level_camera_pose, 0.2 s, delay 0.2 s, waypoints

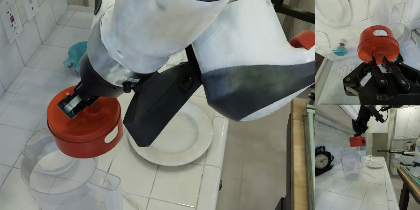R -124 427 398, -46 83 32, -56 1 -83, 26. Camera 732, 0 74 67, 100 0 0
R469607350454583532444501417026

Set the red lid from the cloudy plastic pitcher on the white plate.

R482608363452581534442500418000
